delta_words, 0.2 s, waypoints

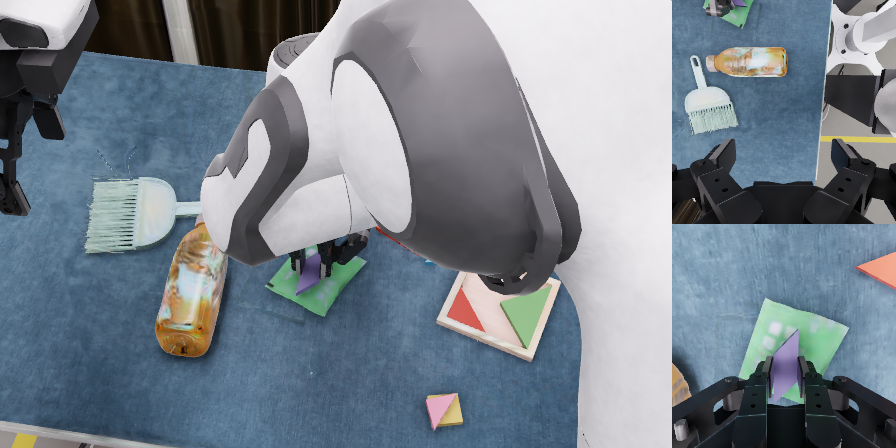R -28 786 537, -2 100 0, 98 2 -20, 21. L -264 524 458, 2 100 -4, -11 -4 -99, 85. Camera 820, 0 80 60, 100 0 0

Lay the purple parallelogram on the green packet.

R right 1 near 1 tipright 1 close 21
